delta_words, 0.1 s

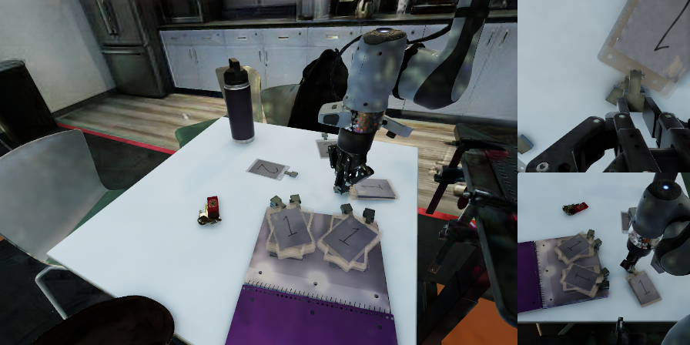R 184 434 494, -7 100 1, 41 4 -91, 20. Camera 467, -5 61 79, 100 7 0

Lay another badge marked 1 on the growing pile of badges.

R right 2 near 1 tipaway 0 close 20
